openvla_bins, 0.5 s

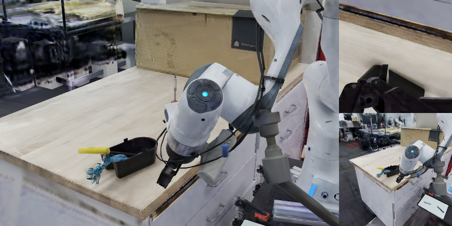R 8 149 1030, -17 53 83, -50 68 -54, 88. Camera 620, 0 -92 -39

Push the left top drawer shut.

129 129 128 127 129 128 255
